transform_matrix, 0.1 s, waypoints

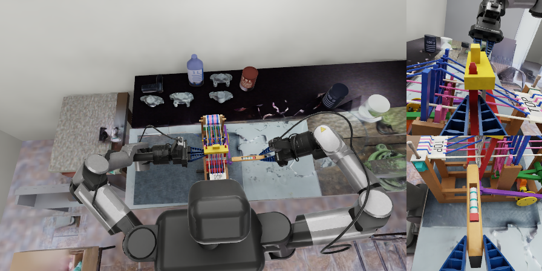R 306 -259 174, -1 71 -71, 100 1 0, 20. L 338 -9 183, 0 -100 0, -97 0 23, 10. Camera 21 -1 1133, 39 -1 -92, -6 -100 -2
right matrix: -0.008 1.000 -0.007 0.306 0.709 0.011 0.705 -0.259 0.705 0.000 -0.709 0.174; gripper: 0.020
left matrix: 0.228 -0.974 0.005 0.338 0.004 -0.004 -1.000 -0.009 0.974 0.228 0.003 0.183; gripper: 0.010

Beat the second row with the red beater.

right matrix: -0.012 1.000 -0.007 0.307 0.708 0.013 0.706 -0.259 0.706 0.004 -0.708 0.174; gripper: 0.000
left matrix: 0.154 -0.988 0.005 0.328 0.000 -0.005 -1.000 -0.009 0.988 0.154 0.000 0.183; gripper: 0.000
